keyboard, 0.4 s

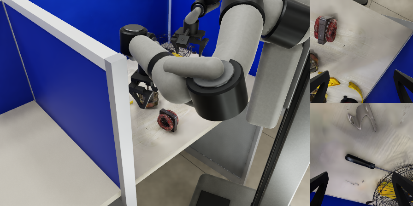R 133 543 1016, 0 100 0, -92 0 39, 89. L -19 513 689, 0 100 0, -39 -1 -92, 89. Camera 715, 0 62 79, 100 0 0

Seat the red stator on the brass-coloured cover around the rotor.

L> d17 f42 w23 i1 e4 j4 x1
